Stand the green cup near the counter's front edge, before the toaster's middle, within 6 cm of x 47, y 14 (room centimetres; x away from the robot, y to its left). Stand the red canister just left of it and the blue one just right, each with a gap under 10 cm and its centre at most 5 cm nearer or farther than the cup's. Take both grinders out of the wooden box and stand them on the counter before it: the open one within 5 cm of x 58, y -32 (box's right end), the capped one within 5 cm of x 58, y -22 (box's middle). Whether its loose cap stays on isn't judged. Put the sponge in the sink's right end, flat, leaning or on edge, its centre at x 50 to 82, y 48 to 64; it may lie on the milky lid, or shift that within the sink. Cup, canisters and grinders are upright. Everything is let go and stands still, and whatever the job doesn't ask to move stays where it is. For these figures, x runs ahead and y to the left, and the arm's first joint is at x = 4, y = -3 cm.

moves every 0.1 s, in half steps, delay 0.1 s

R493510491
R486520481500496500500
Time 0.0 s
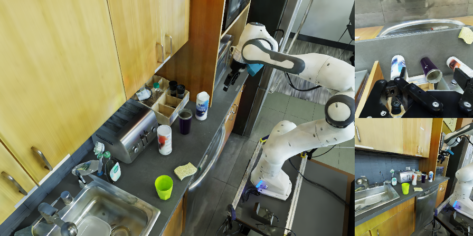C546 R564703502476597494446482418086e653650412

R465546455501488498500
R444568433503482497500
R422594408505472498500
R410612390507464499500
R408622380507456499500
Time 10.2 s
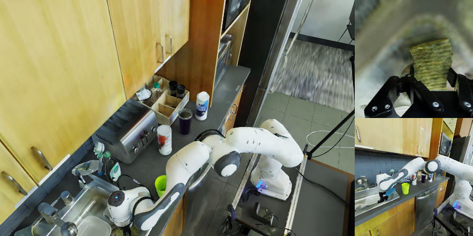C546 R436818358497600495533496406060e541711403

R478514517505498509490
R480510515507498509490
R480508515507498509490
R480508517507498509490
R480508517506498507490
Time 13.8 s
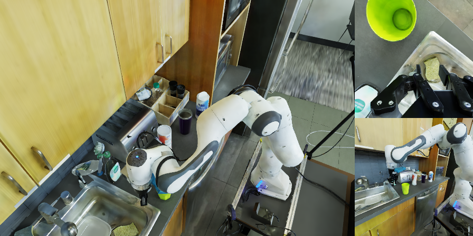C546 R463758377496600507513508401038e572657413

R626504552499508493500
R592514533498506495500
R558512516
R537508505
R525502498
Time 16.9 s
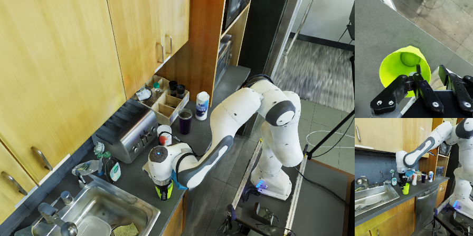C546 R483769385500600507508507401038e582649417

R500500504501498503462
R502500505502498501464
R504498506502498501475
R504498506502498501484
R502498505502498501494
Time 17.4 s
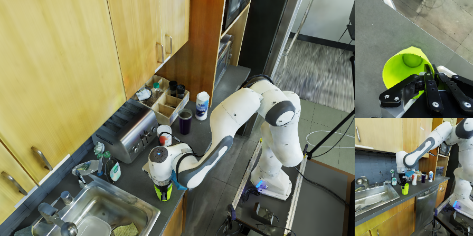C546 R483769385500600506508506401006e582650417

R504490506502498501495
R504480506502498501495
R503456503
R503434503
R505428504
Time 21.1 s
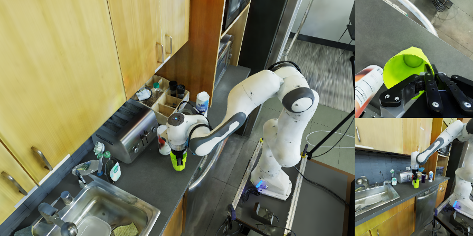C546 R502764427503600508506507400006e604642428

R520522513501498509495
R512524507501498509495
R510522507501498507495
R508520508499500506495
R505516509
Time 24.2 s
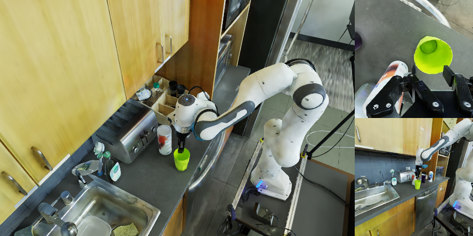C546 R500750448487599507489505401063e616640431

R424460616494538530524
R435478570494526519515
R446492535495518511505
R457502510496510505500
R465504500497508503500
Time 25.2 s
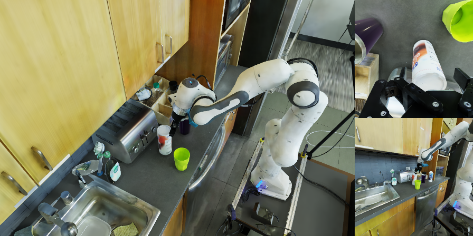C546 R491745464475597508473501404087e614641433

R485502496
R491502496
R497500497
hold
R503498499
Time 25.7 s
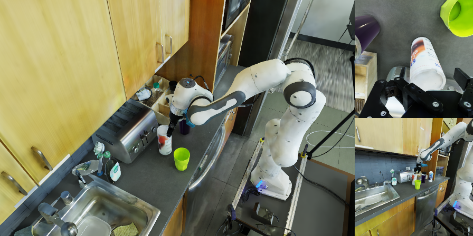C546 R489745464475597507472500404087e611641433

R504498500
R504498500
R504498500
R504498500
R504498500
R504498500
R504498500
R494510504
R484522506
R470538509
R458554512
R452560514
R449556517
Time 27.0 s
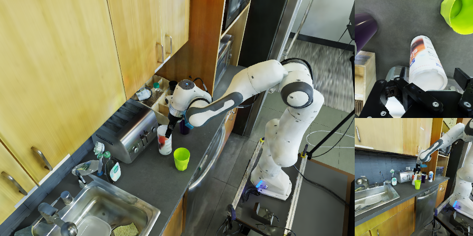C546 R486749464475596507471500404087e608641433

R454546517
R458538517
R468526514
R476516511
R482510507
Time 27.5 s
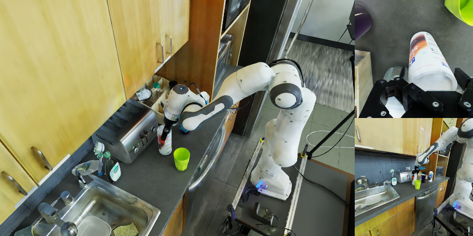C546 R481756466475597507471500404087e600643434

R486506507
R489506506500496500460
R489506506500496500460
R491506505500498500460
R494506504501498498460
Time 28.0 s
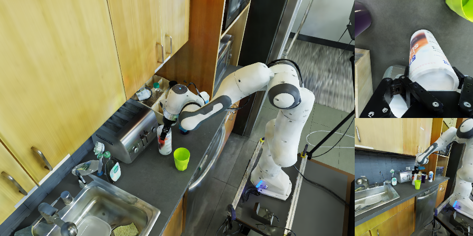C546 R479755466475596507472499404074e598643434

R497498503501498498460
R499486502501500498460
R499462502501500498460
R502436501
R504426502
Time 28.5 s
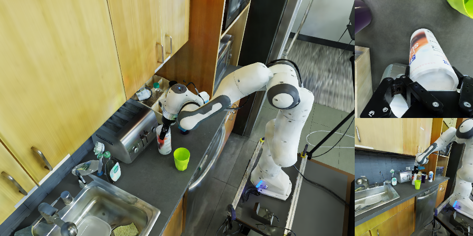C546 R478755467475597507472500404073e598643434

R504420500
R510432498
R515446496
R517458496
R519464497
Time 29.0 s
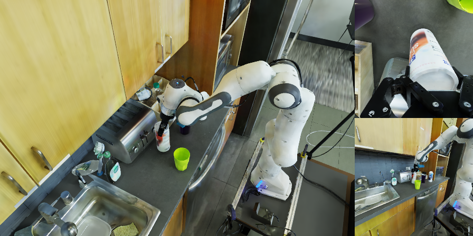C546 R477749467475597507472499404073e599643434

R517466496
R517466496
R514468497
R512476497
R508486497
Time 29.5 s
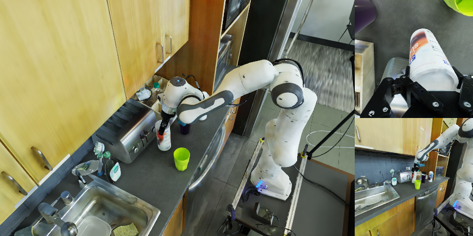C546 R479745467475597507473500404073e602642434

R503498497
R502508496
R502512496
R499510497
R496506498
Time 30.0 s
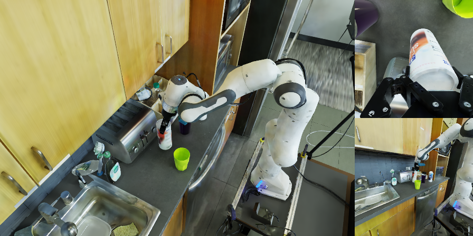C546 R480744467476597507472500404073e603642433

R496502500
R493502501
R493502501
R493502501
R493502501
R491502492
R489504480
R482508440500494500490
R476512405500492500490
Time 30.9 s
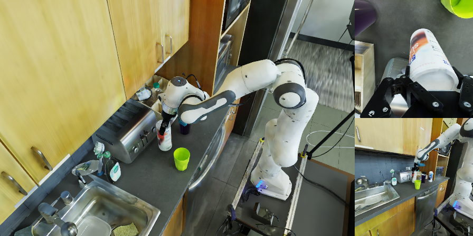C546 R479745464476597507473500404073e603642433

R476514363500486500490
R481514335499482502490
R503514325499478502490
R525512326500476500490
R552512344500478500490
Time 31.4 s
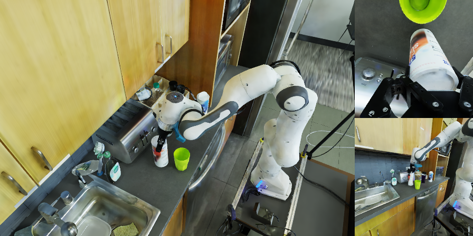C546 R475748433475597504485500401073e602642429

R572510361502482501490
R577508400501488503490
R577510433501492503490
R556510470
R538512492
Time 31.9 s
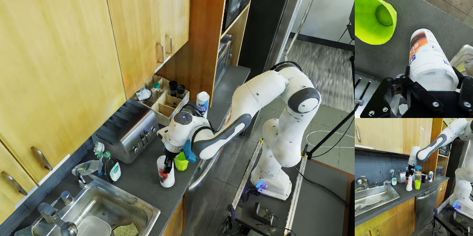C546 R484751411475597502494500400073e607641426

R522514505
R515518506
R510516507
R506514507
R504508506
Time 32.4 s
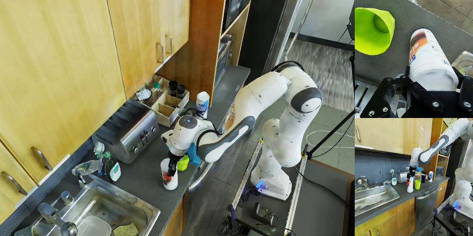C546 R488755410475597502494500400073e609641426

R502504505
R501502507
R501502507
R501502507
R502502505
R502502505
R502502505
R502502505
R504502506
R505502504
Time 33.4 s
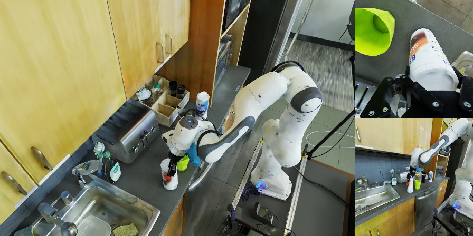C546 R488755411474597502494500400073e609641426

R503502503
R504502502
R504502502
R504502502
R504502502
R504502502
R504502502
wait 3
R502502501500500500514
R502502501500500500514
R511492500500500500514
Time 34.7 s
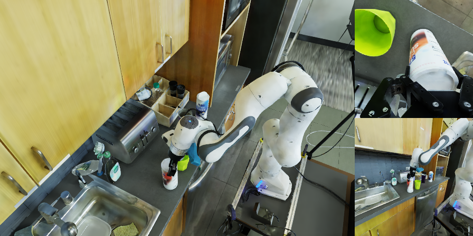C546 R488756411474597502494500400078e610641426

R519480497500500500508
R532458492
R548442490
R560430491
R569426491
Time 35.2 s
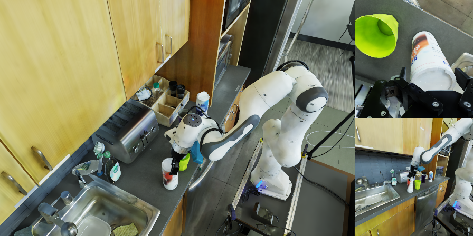C546 R493750412474596503494501400087e617641427

R575438532496504498500
R578454572496510498500
R582472618494518498500
R583482647494522498500
R582486659496526500500
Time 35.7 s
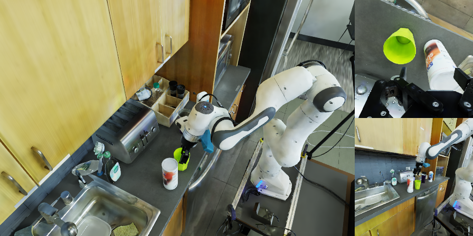C546 R504743425474596505487502401087e632641428

R581488661496528500500
R580490658497530501500
R578490658496532500500
R576492657496534500500
R574492658496534498500
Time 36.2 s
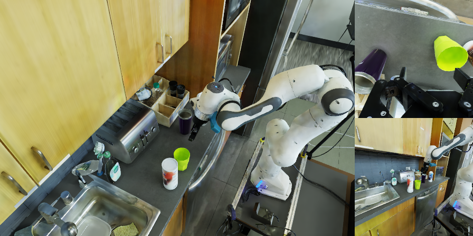C546 R520742461476596511463501407087e645645426

R571492659498534499500
R569492660498534499500
R566492661496534498500
R562490666496534500500
R557490672496532500500
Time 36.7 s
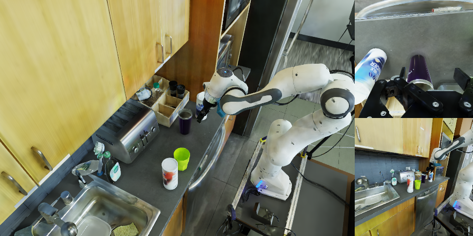C546 R535741492478596516441500419087e646645424

R554492678498528499500
R545494669499522497500
R536496659499518497500
R520498626499512497500
R506500598501508498500
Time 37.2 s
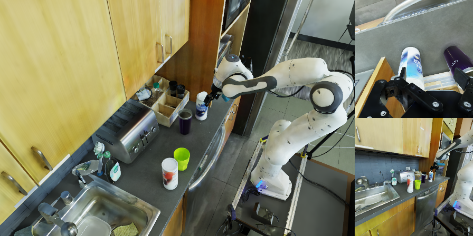C546 R547740517481596518429499429087e642644426

R491500561
R483498539
R481498524
R481496520
R481496518
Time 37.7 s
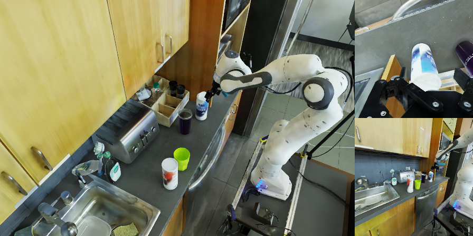C546 R550741525483597519427501432087e637642429

R481496518
R483498514
R487500510
R489502504
R492500499
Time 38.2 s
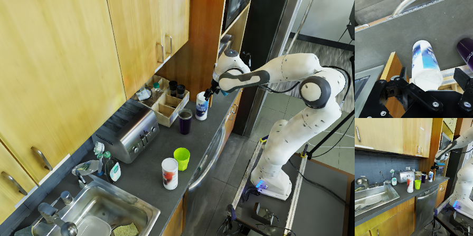C546 R548740527482596520427501431087e635642430

R495500496
R498498495
R502498496
hold
hold
R502498496
R502498496
R502498496
R502498496
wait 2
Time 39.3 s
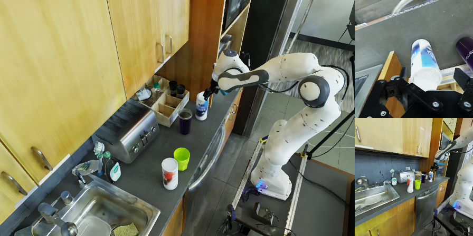C546 R547740527482596519427500431087e635642431

R502502496
R502502496
R502502496
R495512502
R489522511
R474544526
R460562544
R456572551
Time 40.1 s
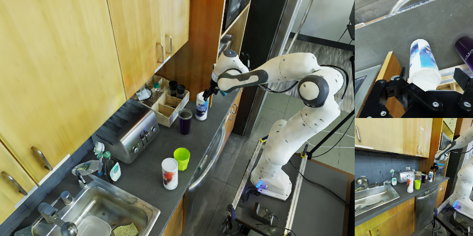C546 R545743528480596519427498431087e632642433

R457570555
R461558555
R466546553
R471536546
R476530542
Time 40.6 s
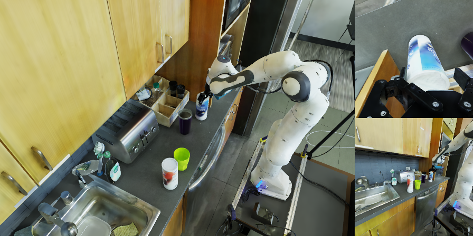C546 R539753533481596518427498431087e620641439

R481520533
R486514527
R491508522
R491506520
R492504518501500498460
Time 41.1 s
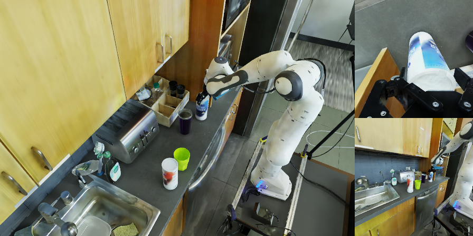C546 R538756535481597518427499431087e616642441

R493504517501500498460
R494504515501500498460
R496506509501498498460
R500498504501500498460
R502486501499500497460
